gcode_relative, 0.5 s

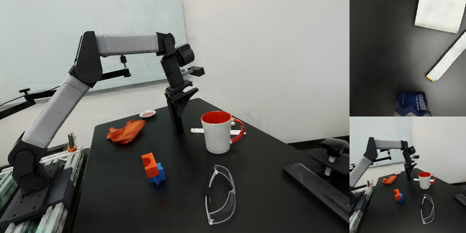R 470 98 84, 20 -4 -98, -5 -100 3, 74. Camera 277 -488 335, 27 87 -41, 92 -36 -16

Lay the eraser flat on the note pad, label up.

G91 G1 X0.6 Y-0.2 Z1.1 A0.1 B-0.1 C-0.1 S74.0
